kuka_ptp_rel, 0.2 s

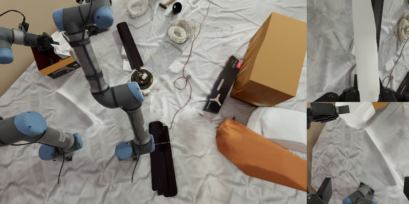R joints -75 -128 -1 -141 131 -1, 576 -58 611, -15 63 -76, 20 -74 -65, 87. L joints -69 -98 -75 -92 48 -9, 638 159 458, 31 -60 -74, 33 -66 68, 18. Camera -15 -449 1318, 30 0 -95, -1 -100 0

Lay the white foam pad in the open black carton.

R: GRIP(87.6)
L: PTP_REL {A1 5.54, A2 -5.32, A3 -1.16, A4 5.88, A5 3.01, A6 0.64}
L: GRIP(0.0)
